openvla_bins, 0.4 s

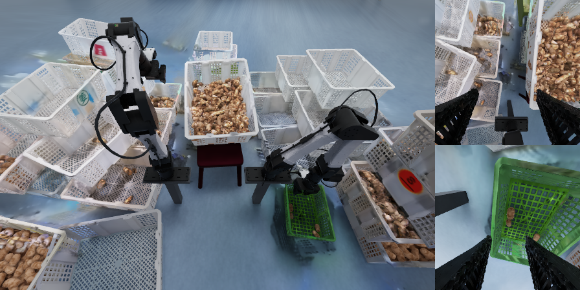R 427 248 922, -13 69 72, 99 7 11, 55. L -272 -270 750, 1 19 98, 100 -2 -1, 94. Camera 1039, 1 -62 -78

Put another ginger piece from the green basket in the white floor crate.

130 165 130 134 132 147 147 128 128 128 128 128 128 255
